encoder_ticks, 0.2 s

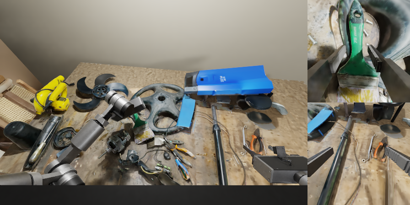R joints 64 -69 -68 -138 28 65 2, 395 -411 173, 77 -3 -63, -2 -100 2, 92. L joints -115 -109 126 -75 7 81 -60, 636 108 64, 40 -17 -90, 30 -91 30, 40. Torso joints 577. Base. Camera 144 1 731, 66 1 -75, 0 -100 -1
2776,1259,1275,480,2362,2784,2071,92,744,808,3477,1195,2131,2974,1362,40,577,0,0,2048

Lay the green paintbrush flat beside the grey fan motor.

2776,1259,1275,480,2362,2784,2071,92,742,808,3476,1202,2130,2967,1362,40,577,0,0,2048
